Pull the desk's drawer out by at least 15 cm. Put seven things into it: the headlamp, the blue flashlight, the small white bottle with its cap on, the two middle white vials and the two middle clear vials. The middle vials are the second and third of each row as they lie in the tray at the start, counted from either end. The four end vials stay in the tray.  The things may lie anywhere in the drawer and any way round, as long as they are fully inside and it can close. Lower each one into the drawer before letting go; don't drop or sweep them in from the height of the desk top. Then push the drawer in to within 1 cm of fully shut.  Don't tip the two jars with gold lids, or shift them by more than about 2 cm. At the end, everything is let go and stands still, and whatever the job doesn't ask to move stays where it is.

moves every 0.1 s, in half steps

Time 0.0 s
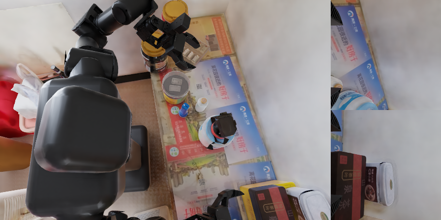C572 R576670221594529521522500402094e457698199 L540668357581555481478499402095e427668386

L492514472493502503500
L484526445485506506500
L469544410476510511500
L462552393472510514500e461506480
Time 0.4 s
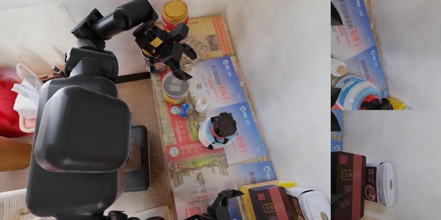C572 R576670221594529521522500402094e457698199 L536674344577556471474486404095e424670383

L453556384469508518500e457506477
L445558384471508520500
L436556385468506522500
L432554389468504524500
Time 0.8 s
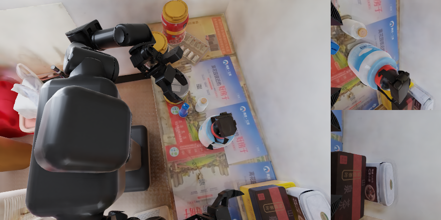C572 R576670221594529521522500402094e457698199 L525685321568558455474462411095e416673375

L424562400470500526487
L418570411470498528487e428528402
L414586439473494528476e411514379
L415596461479488529481
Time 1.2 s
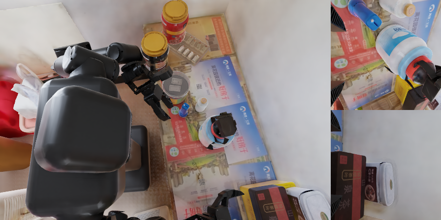C572 R576670221594529521522500402094e457698199 L509701306559560446486442420076e400676356

L412604483484484528476
L410604492486484524483e398414412
L410604507491482519479e404382453
L406608508492482515486
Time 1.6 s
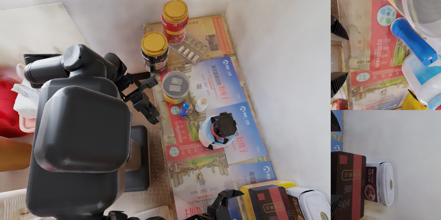C572 R576670221594529521522500402094e457698199 L493722307557564449504435424051e382662340

L413614511493480507489
L425618517496480499494e473436494
L441616515499480494500e491474505
L453616515504482488500
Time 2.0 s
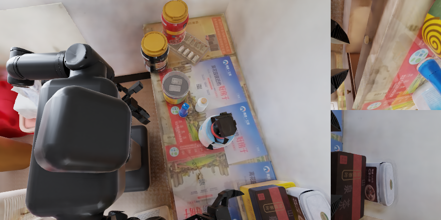C572 R576670221594529521522500402094e457698199 L481745312567561458511435425043e376651336

L480596509504486486500
L503578505504488488500e520548499
L510540503503492492500e515530519
L501514496
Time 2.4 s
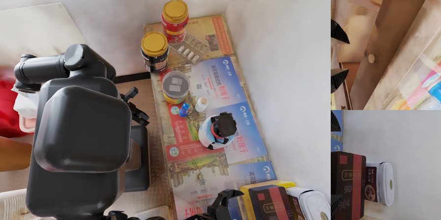C572 R576670221594529521522500402094e457698199 L480758313574557464512436424043e379657334

hold
hold
hold
L525508496
L546514491
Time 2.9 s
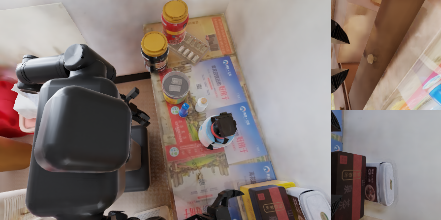C572 R576670221594529521522500402094e457698199 L483759313574557464513436424043e380660335

L562514489e532546541
L566516490e538548554
L554514490
L542510490
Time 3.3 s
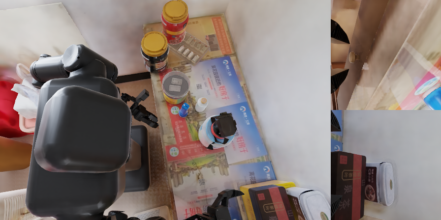C572 R576670221594529521522500402094e457698199 L495762311574557464513436424043e386668341

L527508496e522520530
L518504499e519512537
L509504497500502498466
L505502497501498496466
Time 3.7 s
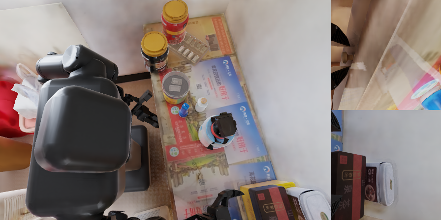C572 R576670221594529521522500402094e457698199 L498763311575556464512436424028e389671345

L502502498500500500476
L500504502499502504489e508500528
L470502496499502504488e496484526
L441502491502500502488
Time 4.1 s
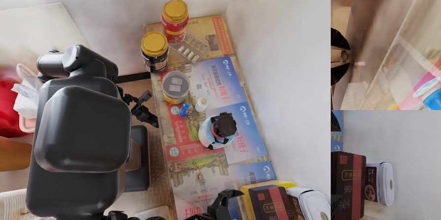C572 R576670221594529521522500402094e457698199 L495763310574556464512436424022e389669348

L415504487
L407504486
L403504485
L401504485e476458500
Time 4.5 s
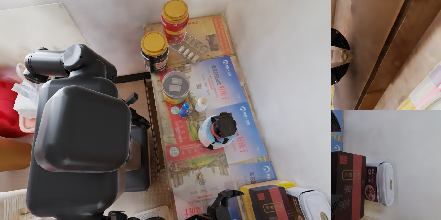C572 R576670221594529521522500402094e457698199 L478763307575556464512436424022e383661345

L403504485e481462505
L401504485
L407504486
L413504487
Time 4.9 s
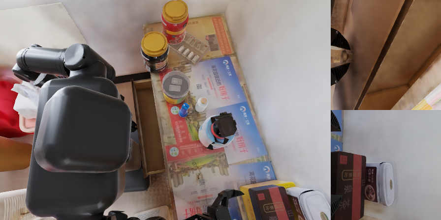C572 R576670221594529521522500402094e457698199 L461763305575556464512436424022e379654344

L435502490
L452502495e500492512
L474502498500498500519e504502515
L486502498501498496519
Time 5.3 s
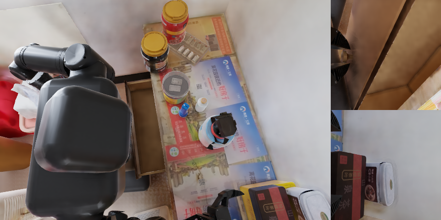C572 R576670221594529521522500402094e457698199 L453763304575556465512436424029e378652344

L496502499500498498516
L500502498498500500507
hold
hold
